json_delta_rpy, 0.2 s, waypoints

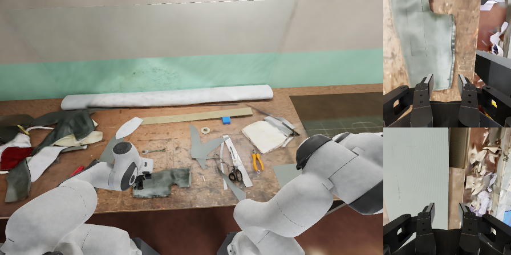R 255 -818 153, -1 0 -100, -100 -4 1, 38. L 290 205 159, 1 0 -100, -100 -2 -1, 38. Camera -125 -51 1063, 65 -1 -76, -5 -100 -2

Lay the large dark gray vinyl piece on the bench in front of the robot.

{"right": {"position": {"x": 0.0, "y": 0.0, "z": -0.1}, "rotation": {"roll": 0.1, "pitch": 0.0, "yaw": 0.0}}, "left": {"position": {"x": 11.8, "y": 20.8, "z": 37.0}, "rotation": {"roll": 0.0, "pitch": 0.3, "yaw": -0.2}}}
